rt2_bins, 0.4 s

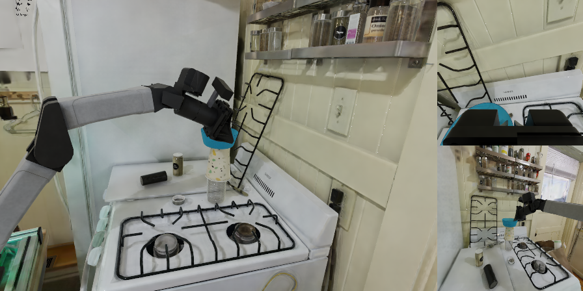R 619 51 262, 92 -7 -40, -19 -95 -26, 9. Camera 232 -559 482, 47 82 -32, 87 -48 5

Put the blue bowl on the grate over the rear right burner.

0 119 127 153 129 117 128 255
